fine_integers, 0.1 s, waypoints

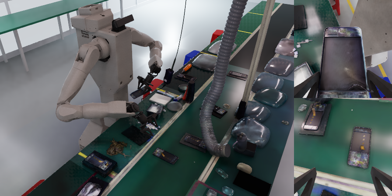R 531 -227 153, 68 20 -70, 19 -98 -9, 89. L 212 93 185, -30 -53 -80, -92 39 8, 75. Camera 1213 -1355 1318, -45 69 -56, 84 55 0
53110,-22696,15343,-27552,-2165,-11335,8916,21150,9348,18451,14261,-20944,3814,7544

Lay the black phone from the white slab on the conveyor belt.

47025,-20702,17343,-26575,-4419,-10845,8955,21683,6709,17951,14944,-20469,4570,5386
